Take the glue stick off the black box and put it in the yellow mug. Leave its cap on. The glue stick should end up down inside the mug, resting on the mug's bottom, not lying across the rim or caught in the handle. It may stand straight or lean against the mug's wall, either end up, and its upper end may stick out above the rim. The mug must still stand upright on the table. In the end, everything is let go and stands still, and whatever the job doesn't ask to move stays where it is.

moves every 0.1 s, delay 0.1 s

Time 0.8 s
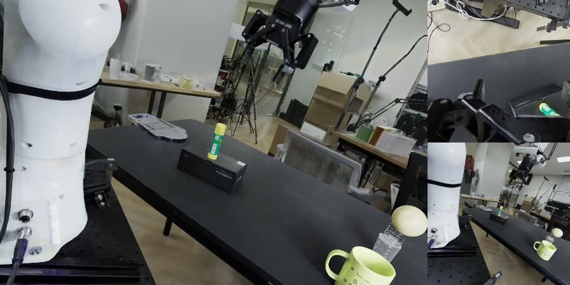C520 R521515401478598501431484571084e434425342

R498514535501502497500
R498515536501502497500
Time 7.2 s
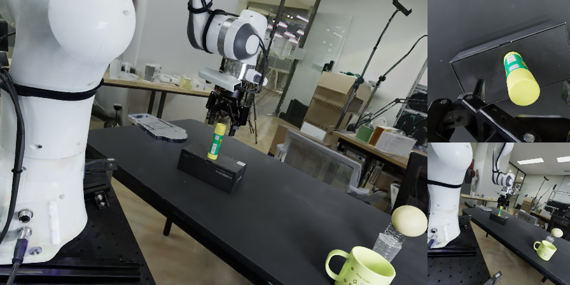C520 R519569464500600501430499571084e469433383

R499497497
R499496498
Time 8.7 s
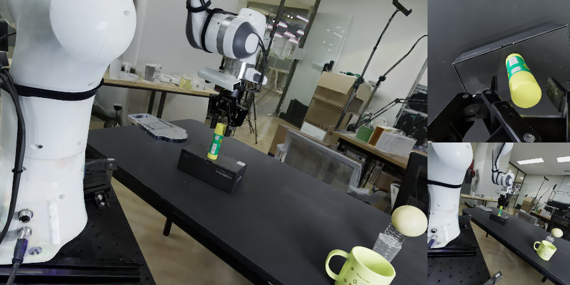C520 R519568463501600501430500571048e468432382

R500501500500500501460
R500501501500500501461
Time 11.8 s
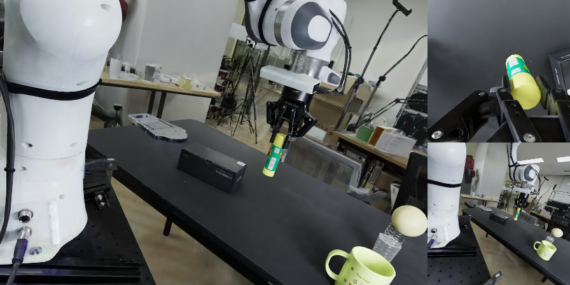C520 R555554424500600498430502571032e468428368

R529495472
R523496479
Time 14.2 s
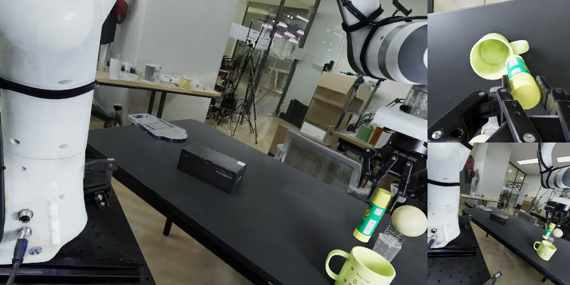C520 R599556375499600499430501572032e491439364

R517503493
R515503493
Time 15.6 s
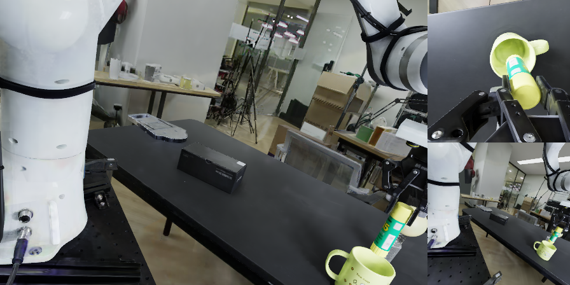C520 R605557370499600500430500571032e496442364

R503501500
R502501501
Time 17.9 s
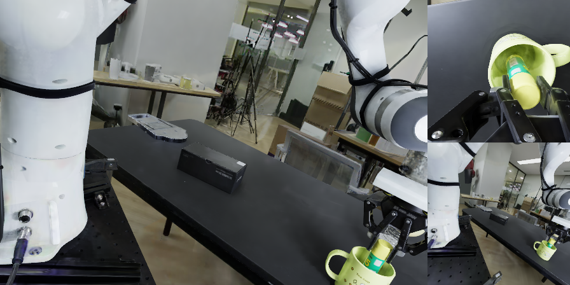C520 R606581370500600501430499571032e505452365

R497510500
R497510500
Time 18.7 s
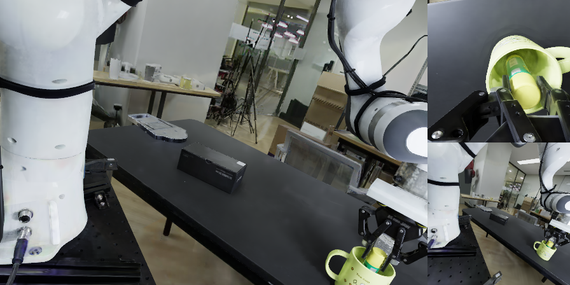C520 R606586370500600501430499571032e507454365

hold
hold
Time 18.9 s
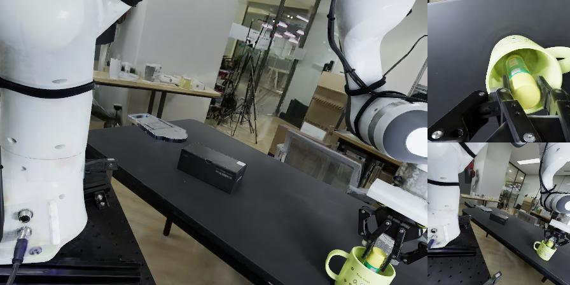C520 R606586370500600501430499571032e507454365

R498499500
R498499500
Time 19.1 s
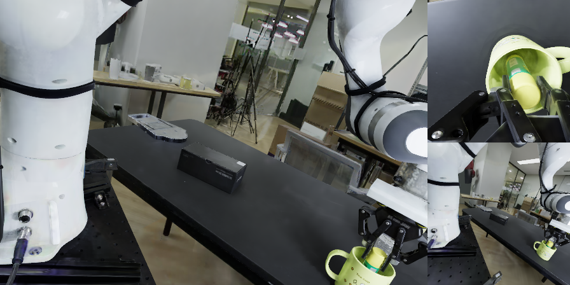C520 R606586370500600501429499571032e507454365

R498499500
R498499500
R498499500
R498499500
R498499500
R498499500
R498499500500500500518
R498498500500500500518
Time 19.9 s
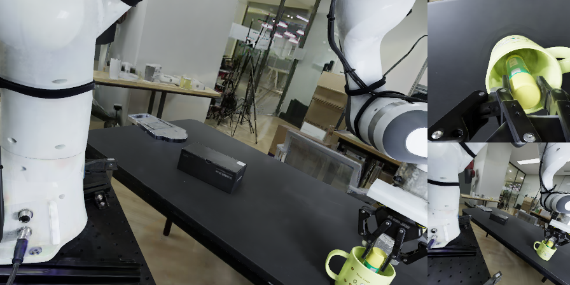C520 R606586370500600501429499571032e507454365

R499498500500500500518
R499498500499500500512
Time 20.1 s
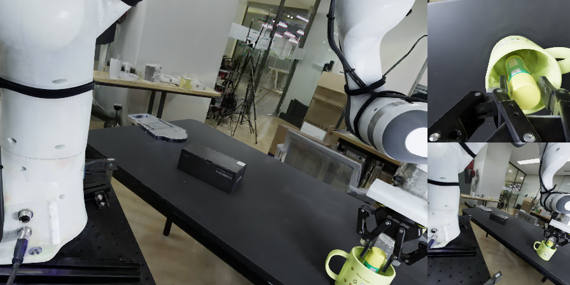C520 R605586370500600501429499571046e507454365

R500498500
R500498500
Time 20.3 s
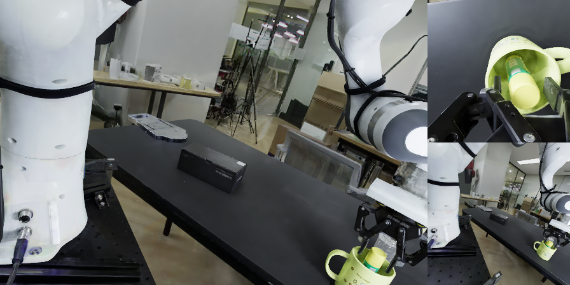C520 R605585370500600501429499571050e507453365

R500486500
R500473500
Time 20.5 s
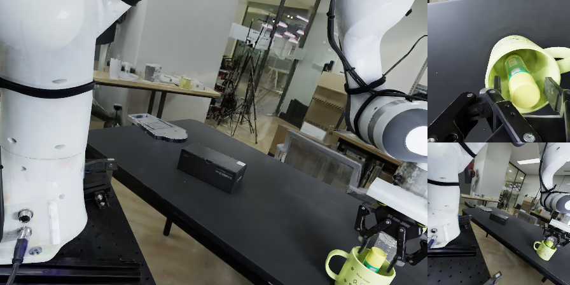C520 R606585370501600501429500571050e507453365

R499452499499500501535
R496435498499500501535
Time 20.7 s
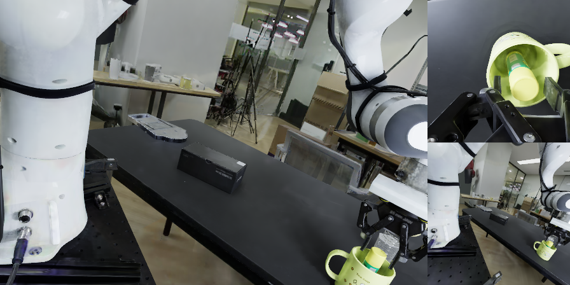C520 R606580371501600502429500571052e505451365

R495447496498500502532
R495466495498500502524
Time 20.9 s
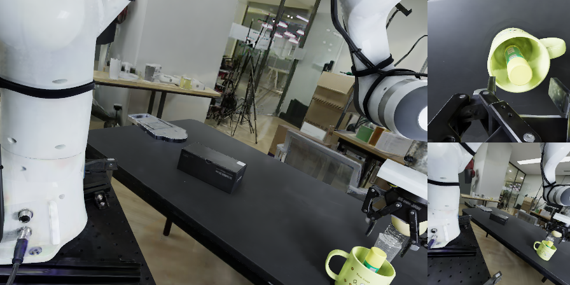C520 R607570371502600503429499571069e501447364

R494487494497500502516
R495501493496500502508
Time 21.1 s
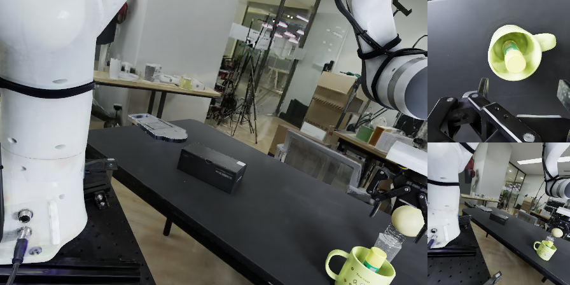C520 R606565372502600504429499571085e499445364

R496505493496500502500
R498504493496500502500
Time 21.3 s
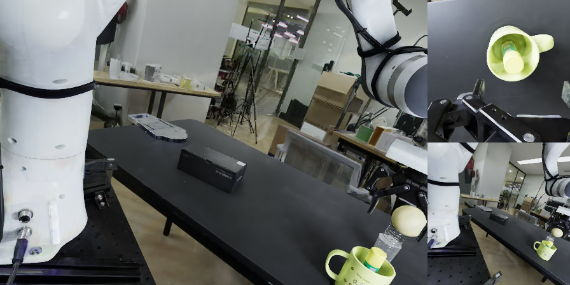C520 R605566371501600503429499570085e499445364

R500502495497500501500
R502501497
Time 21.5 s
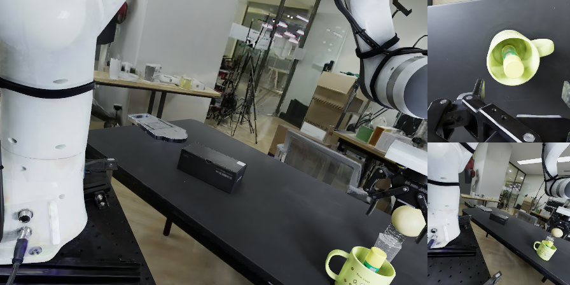C520 R605567370501600502429499570085e499445364

R502501499
R502501500
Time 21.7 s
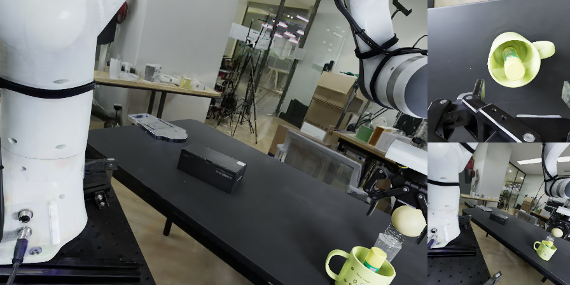C520 R605567370500600501429500570085e499445364

R503501500
R503501500
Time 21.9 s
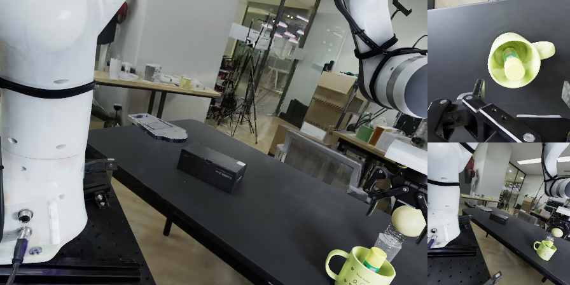C520 R604567370500600501429500570085e499445364

R503501500
R503500500
R503500500
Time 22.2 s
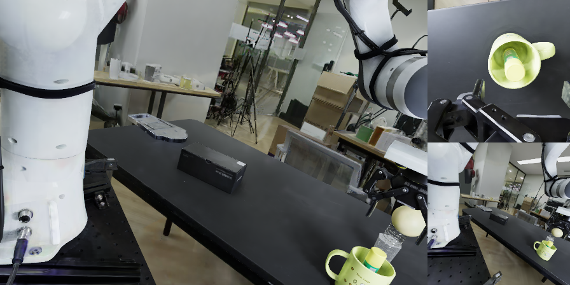C520 R605567370500600500429500570085e499445364

R502500500
R501500500
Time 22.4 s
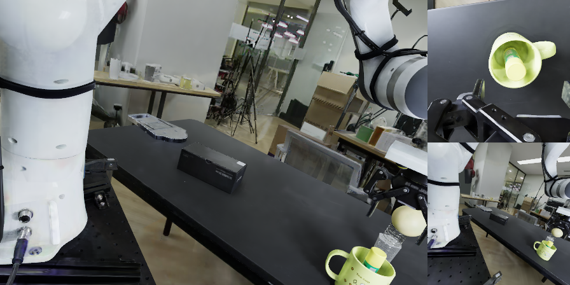C520 R605567370500600500429500570085e499445364

hold
hold
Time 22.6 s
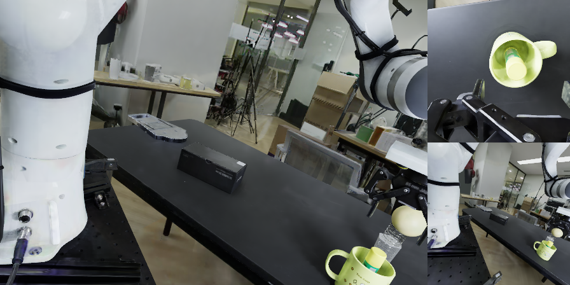C520 R605567370500600500429500570085e499445364

hold
hold
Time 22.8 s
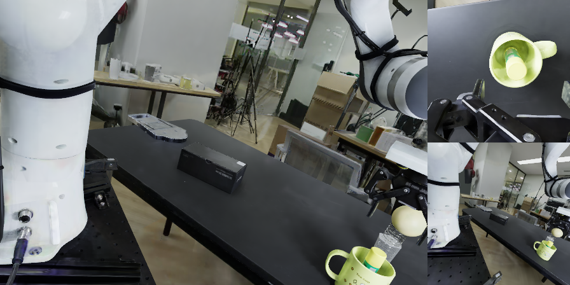C520 R605567370500600500429500570085e499445364

hold
hold
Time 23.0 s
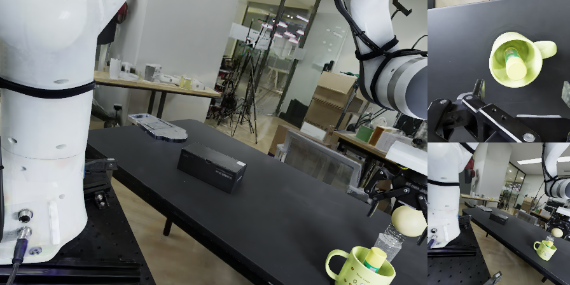C520 R605567370500600500429500570085e499445364

hold
hold
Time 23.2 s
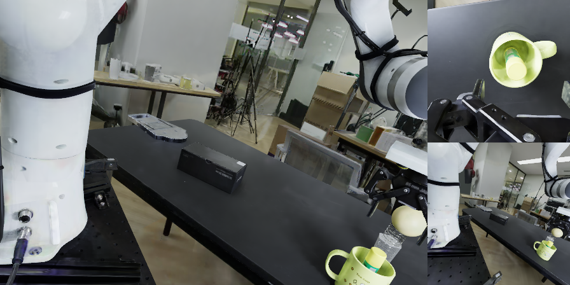C520 R605567370500600500429500570085e499445364

hold
hold
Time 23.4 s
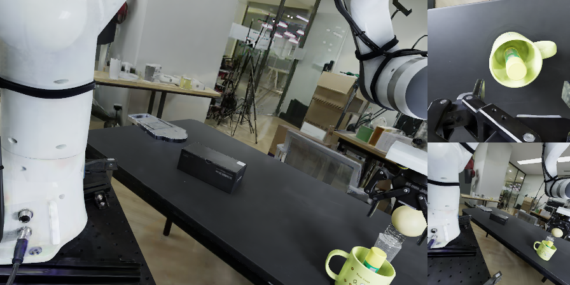C520 R605567370500600500429500570085e499445364

hold
hold
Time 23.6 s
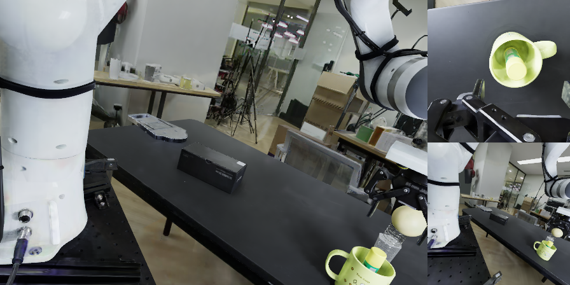C520 R605567370500600500429500570085e499445364

done
